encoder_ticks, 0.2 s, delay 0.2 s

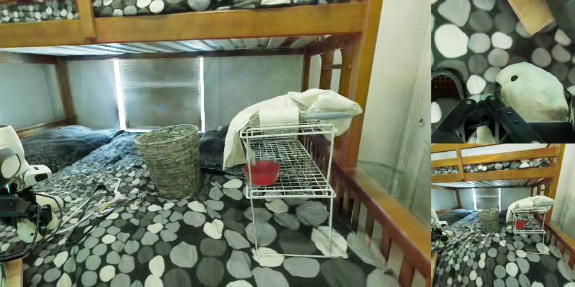R joints 69 15 -2 -163 1 186 12, 144 352 52, 4 11 -99, -82 58 3, 60. Camera 219 -483 514, 58 76 -29, 79 -61 -2
2835,2215,2031,196,2054,4162,2184,60

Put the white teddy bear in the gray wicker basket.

2911,1991,1963,195,2009,3906,2240,20
